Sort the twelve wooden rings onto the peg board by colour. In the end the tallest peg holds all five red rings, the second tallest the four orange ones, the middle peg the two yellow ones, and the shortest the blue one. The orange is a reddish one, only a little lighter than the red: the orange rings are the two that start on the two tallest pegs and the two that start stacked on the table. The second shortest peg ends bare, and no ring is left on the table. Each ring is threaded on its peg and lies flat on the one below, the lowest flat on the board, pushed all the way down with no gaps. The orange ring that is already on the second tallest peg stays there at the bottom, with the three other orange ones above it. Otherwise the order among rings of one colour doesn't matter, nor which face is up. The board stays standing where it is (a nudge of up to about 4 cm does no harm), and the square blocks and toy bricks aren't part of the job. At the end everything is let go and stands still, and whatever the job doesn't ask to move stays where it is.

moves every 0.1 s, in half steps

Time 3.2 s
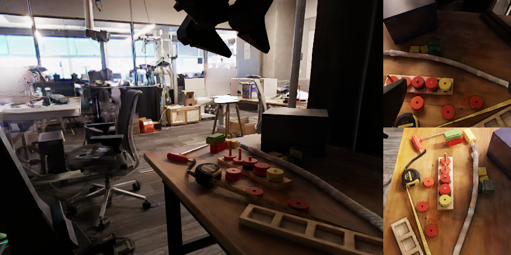C513 R524491364567561542553500415087

R501512512498494501462
R502522523497486502462
R502546548491472504477
R501564568488462504500
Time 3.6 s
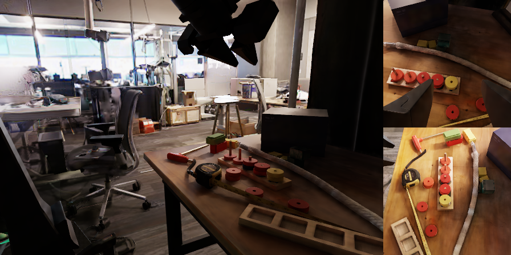C513 R524496368562564546560498420041

R502582584485452506508
R504588590483448507500
R504590593483446507500
R502590594483446507500
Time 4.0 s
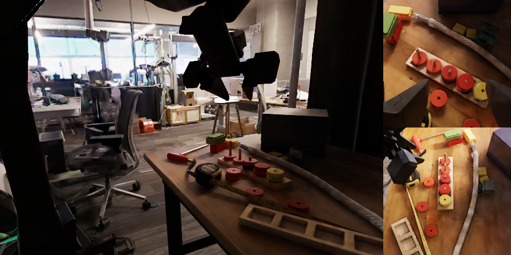C513 R524516388537573557587495450048

R502588594483446507500
R503588595484446509500
R501586592484446509500
R503586588483448507500
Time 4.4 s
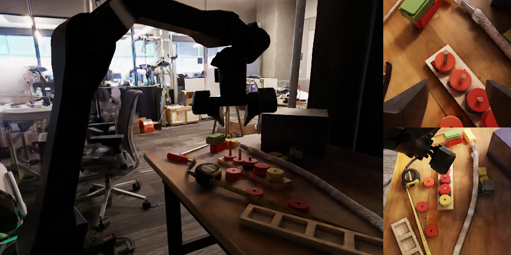C513 R524534406510581557599498486048

R503572574486456505500
R500558563491464504500
R501538543493476505500
R502526528494484502500
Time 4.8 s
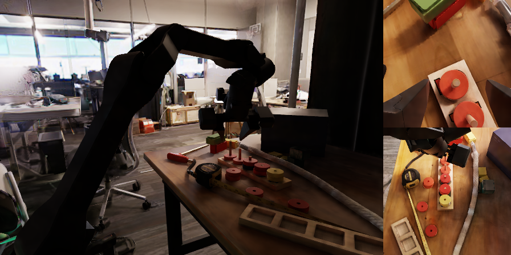C513 R524546417494585552600501509048

R499510513498492501500
R499500506
hold
hold
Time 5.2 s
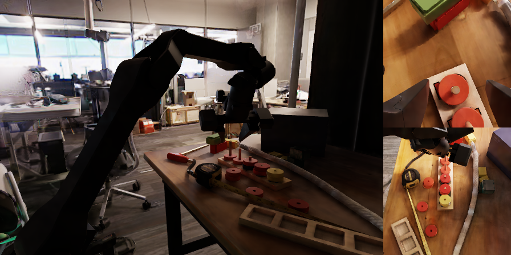C513 R524547418493585551599502511048

hold
hold
R499508498499498498500
R497522495497494500500
R496538498497494500500
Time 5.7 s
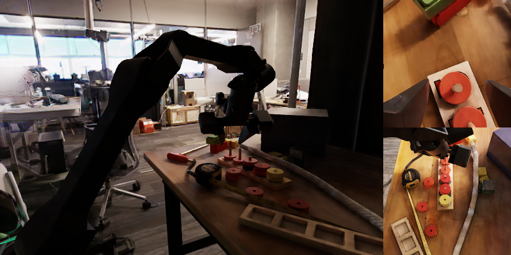C513 R524549417492586550599502513048

R500546500499494498500
R500538500
R500526500
R500512500
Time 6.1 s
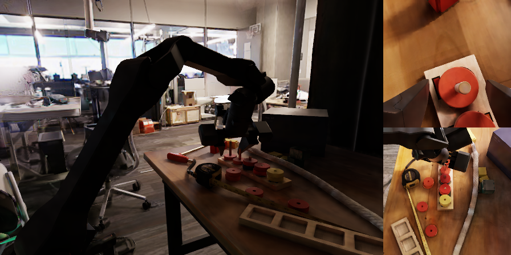C513 R524556417491586550599501516048

hold
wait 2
R500502500
R499506498
R500508500
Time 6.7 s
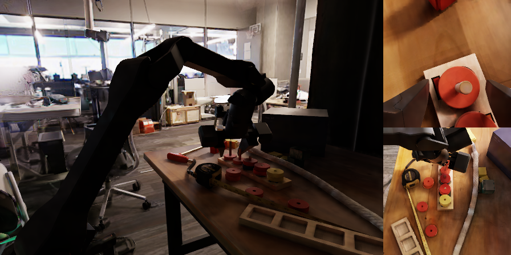C513 R524557417491586550599501516048

R502508499
R500506500
R500510500
R500508500
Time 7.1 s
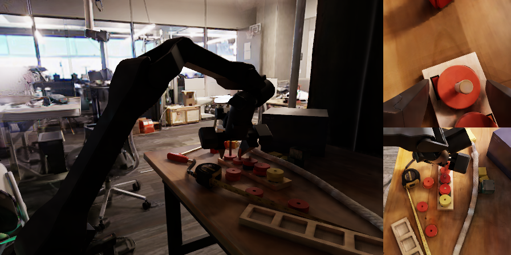C513 R524558417491586550599501516048

R499510498
R500500500
hold
hold
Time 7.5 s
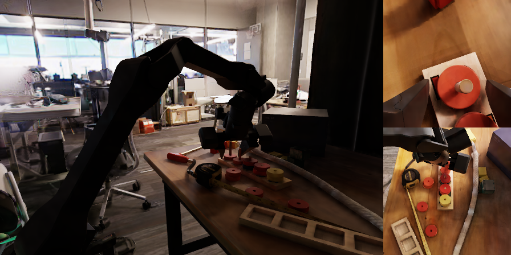C513 R524558417491586550599501516048

hold
hold
R500502500500500500483
R500502500500500500483
R498502501500500500494
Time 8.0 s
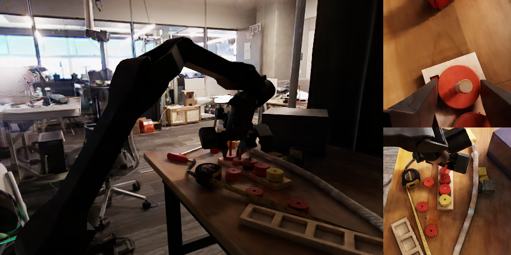C513 R524558417491586551599501515034

hold
hold
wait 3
R500490500
R499478498
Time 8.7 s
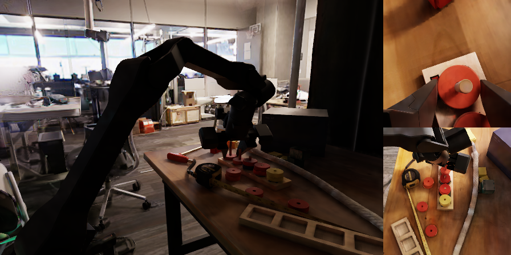C513 R524558417491586550599501515034

R500452500
R501430502
R501428502
R500440500
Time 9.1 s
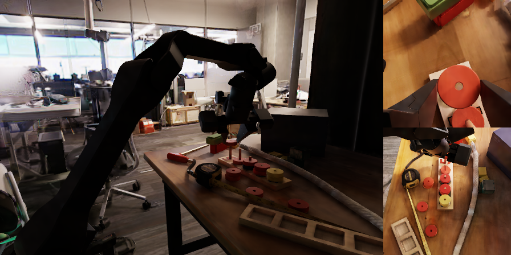C513 R524546417491586550599501515034

R507466485500504500500
R517488471500508500500
R524508464500510500500
R524512464502512499500
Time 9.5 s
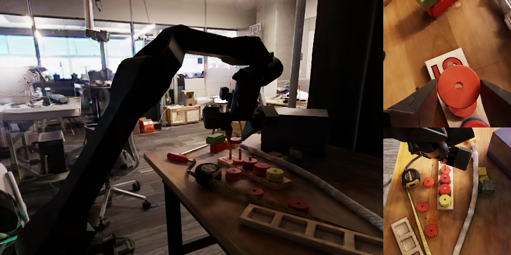C513 R526545413493587550599502511034

R516510474502508499500
R510508483
R503500493
R503496498
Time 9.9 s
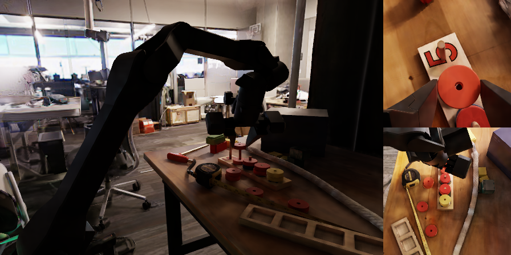C513 R529548408494587550600502507034

R501494502
R501494502
R501494502
R501494502
R501496502
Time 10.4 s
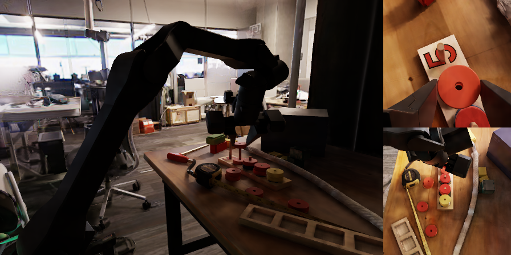C513 R529547409495586550600502507034

hold
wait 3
R502500499502504499500
R501504494500508500500
R501504494500510500500
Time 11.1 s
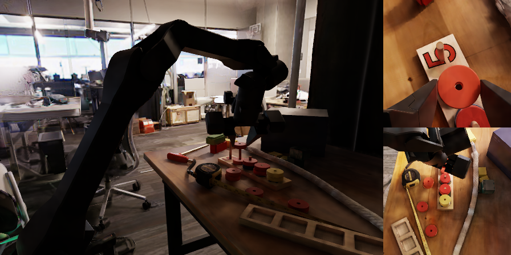C513 R529547409496586551600501505034

R501502494500510500500
R500504497500506500500
R502508499
R502508499
